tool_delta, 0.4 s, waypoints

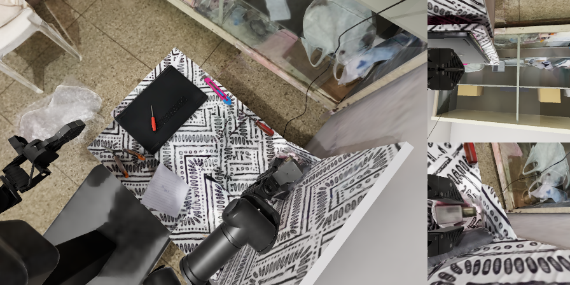R 259 800 58, 54 75 39, 58 0 -82, 42. L -474 738 204, 69 17 71, 11 -99 12, 0. Camera 861, 0 98 19, 100 0 0

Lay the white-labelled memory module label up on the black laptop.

R492498536499499501499 L500500500500500500500
